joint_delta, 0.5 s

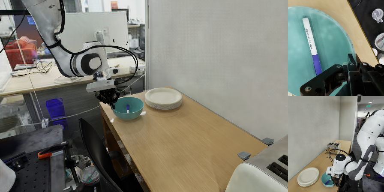R joints 59 35 -20 -127 4 164 -22, 459 323 50, 17 -9 -98, -85 49 -19, 5. Camera 266 -456 514, 39 80 -46, 90 -44 -1

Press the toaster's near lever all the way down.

R505499497496499502503533
